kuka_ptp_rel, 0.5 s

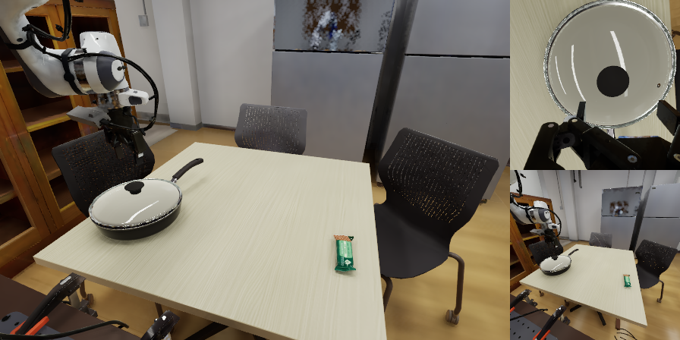R joints 26 36 0 -106 -3 143 38, 578 283 204, 2 0 -100, 19 98 0, 87. Camera 18 -332 552, 83 32 -46, 35 -94 -1

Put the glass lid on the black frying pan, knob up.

PTP_REL {A1 -0.12, A2 -0.13, A3 0.10, A4 -0.28, A5 -0.01, A6 0.32, A7 -0.05}
GRIP(87.3)
